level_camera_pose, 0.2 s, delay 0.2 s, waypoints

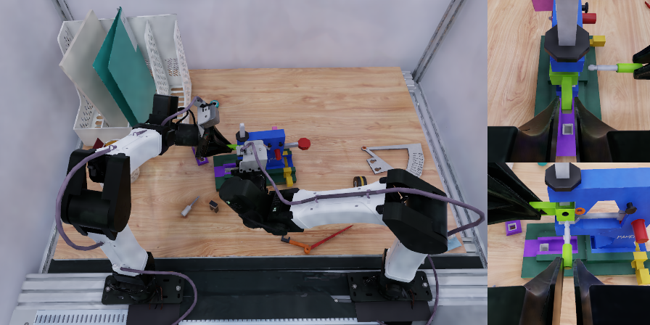R 0 768 463, -10 26 96, 99 0 11, 9. L -50 774 538, 96 27 10, 11 -1 -99, 10. Camera 920, -1 85 53, 100 1 0
R500692366490526596599500511009 L488694384596527510511499401010

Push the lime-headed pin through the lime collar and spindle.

R499692366488526596599501513000 L488693384596527510511498401000
